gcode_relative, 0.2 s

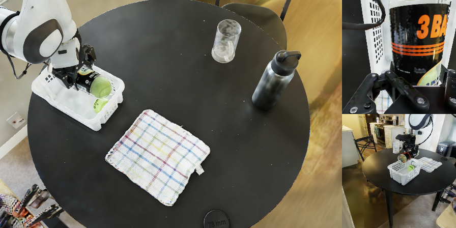R 538 172 177, -2 -3 -100, 99 14 -3, 71. Camera 332 -373 950, 34 29 -89, 64 -76 0

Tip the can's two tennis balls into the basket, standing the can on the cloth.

G91 G1 X-1.1 Y6.1 Z-16.6 A-8.2 B-1.1 C0.1 S31.6
